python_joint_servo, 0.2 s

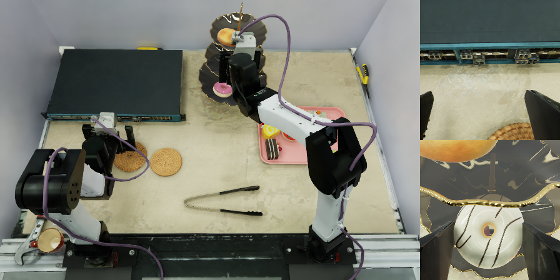R joints 32 110 81 10 29 8, 516 -87 186, 95 0 -31, 1 -100 2, 63. L joints -1 97 14 70 0 2, 369 299 53, 97 -2 -23, -2 -100 -3, 88. Camera -147 16 954, 47 -2 -88, -2 -100 1
right.servo_j([0.551, 1.920, 1.412, 0.181, 0.506, 0.140])
right.gripper.move(0.063)
left.servo_j([-0.010, 1.685, 0.240, 1.220, 0.003, 0.040])
left.gripper.move(0.088)

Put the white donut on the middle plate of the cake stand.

right.servo_j([0.543, 1.949, 1.409, 0.244, 0.517, 0.134])
right.gripper.move(0.052)
